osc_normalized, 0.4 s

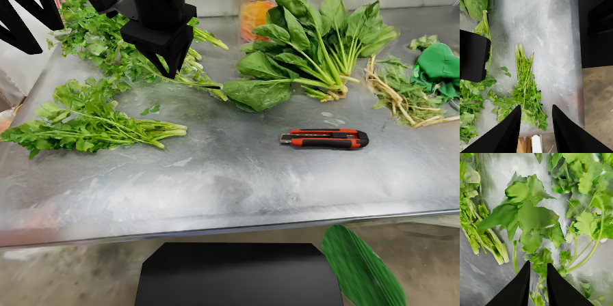R 524 130 80, 4 9 -100, 94 -34 1, 18. L 405 197 219, -1 -16 -99, -100 9 0, 35. Base. Camera 220 24 318, 50 1 -86, 1 -100 0

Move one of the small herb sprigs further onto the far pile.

[0.185, 0.020, 0.350, 0.076, -0.014, -0.157, 0.68, 0.000, 0.000, 0.000, 0.000, 0.000, 0.000, 0.27, 0.000, 0.000, 0.000]
